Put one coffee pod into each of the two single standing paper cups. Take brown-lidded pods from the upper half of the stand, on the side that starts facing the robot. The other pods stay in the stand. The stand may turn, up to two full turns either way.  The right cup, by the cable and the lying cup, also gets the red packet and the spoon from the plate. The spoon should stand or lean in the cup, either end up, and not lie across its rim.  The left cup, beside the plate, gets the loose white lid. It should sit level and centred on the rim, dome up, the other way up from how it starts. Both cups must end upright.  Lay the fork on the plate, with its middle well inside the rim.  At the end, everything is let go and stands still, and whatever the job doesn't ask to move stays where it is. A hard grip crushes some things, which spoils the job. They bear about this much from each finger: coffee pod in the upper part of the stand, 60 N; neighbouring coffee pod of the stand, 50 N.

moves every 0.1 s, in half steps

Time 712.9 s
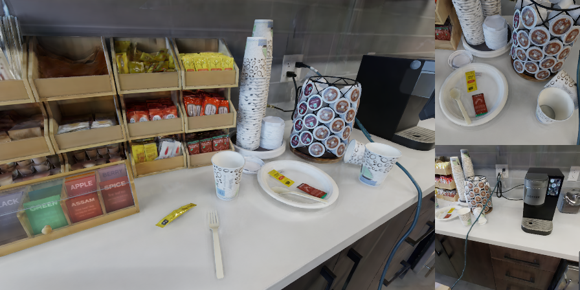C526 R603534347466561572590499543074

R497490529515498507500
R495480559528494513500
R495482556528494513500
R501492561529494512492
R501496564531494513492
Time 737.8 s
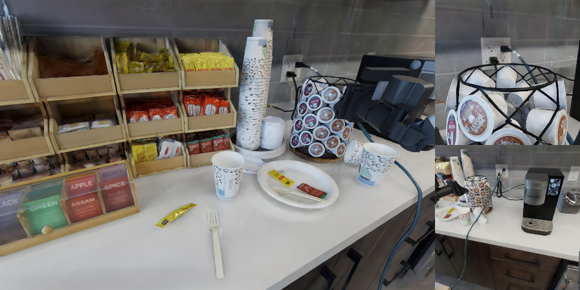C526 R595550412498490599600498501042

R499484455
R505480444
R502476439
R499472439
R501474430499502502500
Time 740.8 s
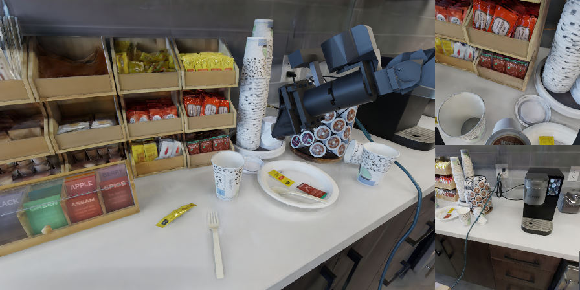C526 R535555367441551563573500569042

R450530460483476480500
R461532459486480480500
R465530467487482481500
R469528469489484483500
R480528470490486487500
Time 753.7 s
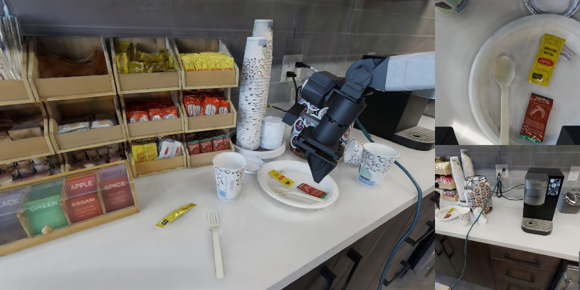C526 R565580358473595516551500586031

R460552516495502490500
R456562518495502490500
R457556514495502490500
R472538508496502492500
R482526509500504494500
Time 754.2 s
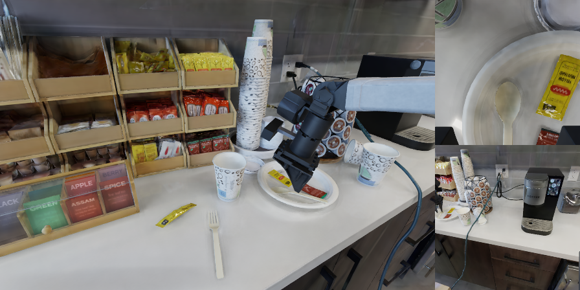C526 R557591362475596512549502587031

R489522507501504496500
R490524505
R489526507
R490520505
R490518505
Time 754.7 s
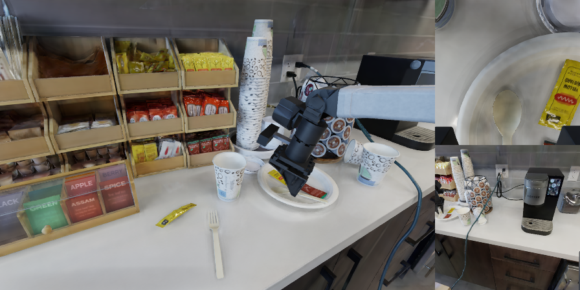C526 R556595363477597511550502587031

R492514504
R493518505
R492524504
R496524502
R497520500
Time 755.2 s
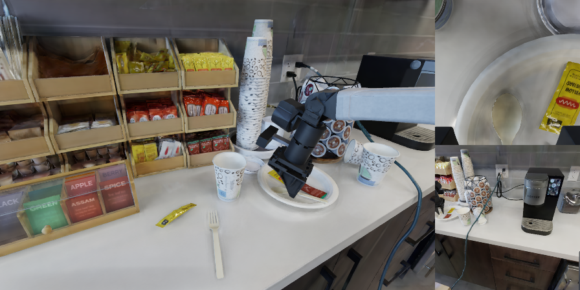C526 R556597363476596511550502587031

R497516500
R496512502
R497512500
R497512500
R498510499
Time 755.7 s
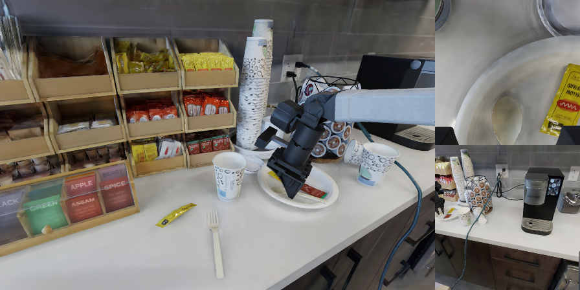C526 R555598363477596513551501586031

R501508498
R503504500
hold
hold
hold
R502498501500500500495
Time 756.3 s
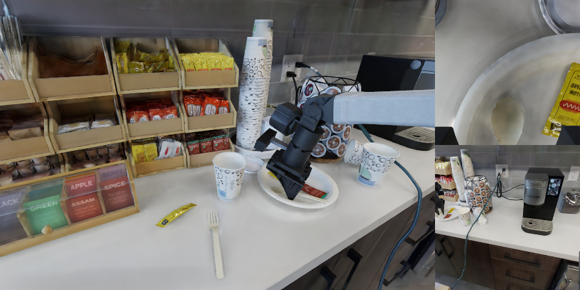C526 R555599363478597513551500586030

R500498500500500500495
R500498500500500500495
R500498500500500500495
R500498500500500500495
R500498500500500500495
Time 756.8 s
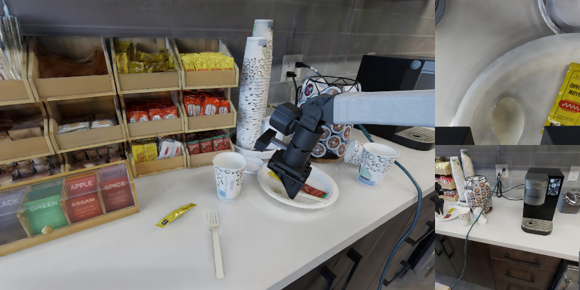C526 R555599363478597513551500586018

R500498500500500500495
R500498500500498500495
R500498500500500500495
R500498500500500500495
R500498500500498500495
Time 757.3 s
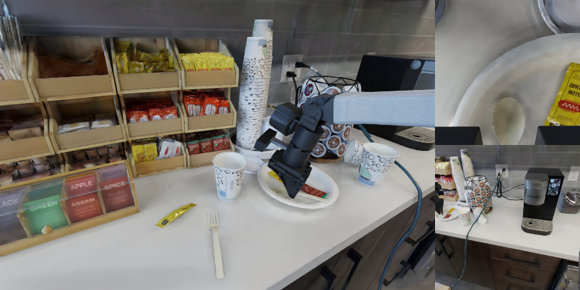C526 R555599363478597513551500586011

R500498500500500500495
R500498500500500500495
R500478497500500503507
R500458497
R503428505505502510500
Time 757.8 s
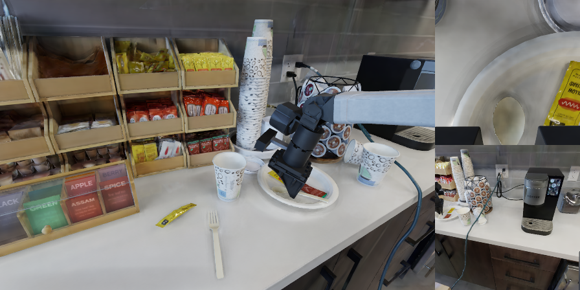C526 R555598363478597513551500586011

R504402514511506517500
R525392516518514525500
R547380516521522531500
R573378519526530535500
R583382526530534536500
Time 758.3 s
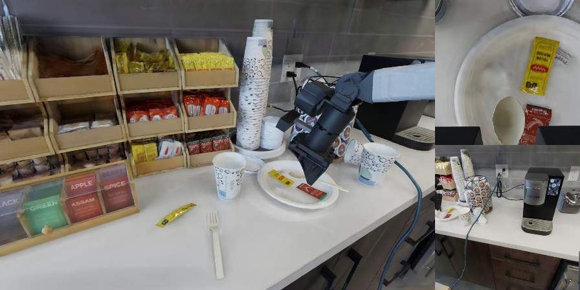C526 R566584361472594520560500580011

R577398521528532532500
R564412517526528528500
R554422514523526525500
R532444509517516520500
R539444504517516517500
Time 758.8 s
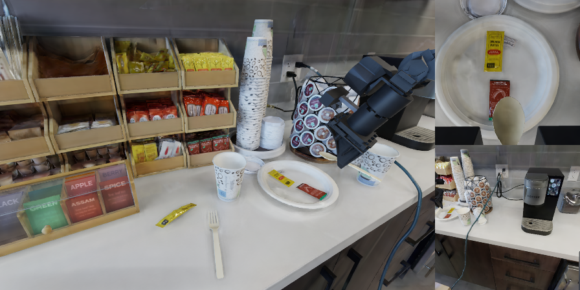C526 R580573362467588535573499569011

R547440503519518518500
R565434497519522518500
R575424501521524518500
R574420502524524518500
R569428498523522517500
